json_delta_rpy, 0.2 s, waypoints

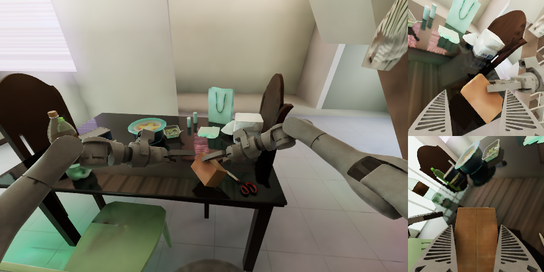R 501 -11 119, 27 77 -58, 45 -63 -63, 99. L 459 113 178, 55 -67 -49, -36 -73 59, 118. Base. Camera -117 24 623, 86 0 -51, 0 -100 0

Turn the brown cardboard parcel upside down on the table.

{"right": {"position": {"x": 0.9, "y": 2.4, "z": -3.5}, "rotation": {"roll": -5.8, "pitch": -3.6, "yaw": 4.2}, "grip": 0.58}, "left": {"position": {"x": -1.2, "y": 6.0, "z": 3.0}, "rotation": {"roll": 6.2, "pitch": -4.4, "yaw": -1.5}, "grip": 1.00}, "base": {"forward": -0.1, "left": -0.1, "turn_left": 0.0}}
